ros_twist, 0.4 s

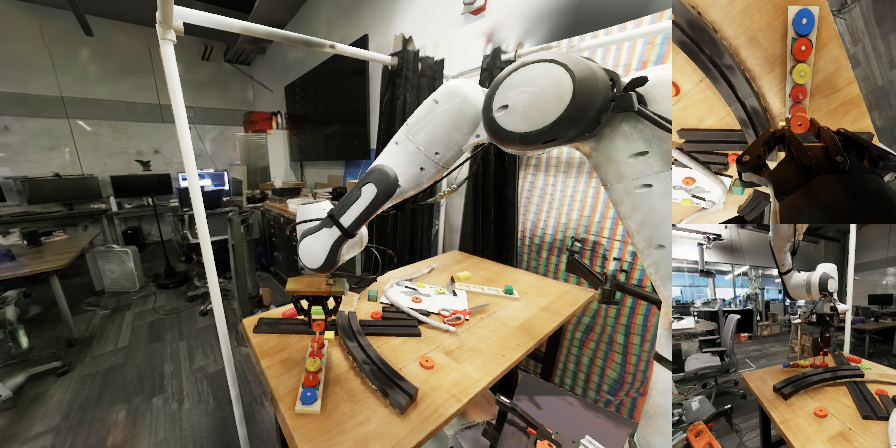R 624 102 84, 0 -1 -100, 71 70 0, 36. Camera 128 480 524, 72 -65 -24, -68 -73 -3

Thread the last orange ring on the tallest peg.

twist: {linear: {x: 0.001, y: -0.001, z: 0.001}, angular: {x: 0.00, y: 0.00, z: 0.00}}
gripper: {position: 0.000}
